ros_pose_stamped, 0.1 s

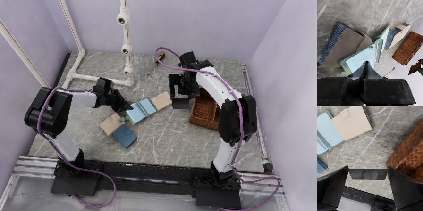R 347 -128 140, 28 22 -94, 22 -96 -16, 85. L 323 120 48, 40 -55 -73, 44 -59 68, 0. Camera -180 -46 910, 52 2 -85, 7 -100 2
right_pose: {position: {x: 0.3468, y: -0.1278, z: 0.1399}, orientation: {x: -0.979, y: -0.097, z: -0.151, w: 0.097}}
right_gripper: {position: 0.0848}
left_pose: {position: {x: 0.3232, y: 0.1202, z: 0.0482}, orientation: {x: 0.883, y: 0.292, z: 0.114, w: 0.348}}
left_gripper: {position: 0.0000}

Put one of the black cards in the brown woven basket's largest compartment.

right_pose: {position: {x: 0.3466, y: -0.1488, z: 0.1369}, orientation: {x: -0.949, y: -0.243, z: -0.166, w: 0.116}}
right_gripper: {position: 0.0778}
left_pose: {position: {x: 0.3194, y: 0.1243, z: 0.0434}, orientation: {x: 0.886, y: 0.294, z: 0.108, w: 0.341}}
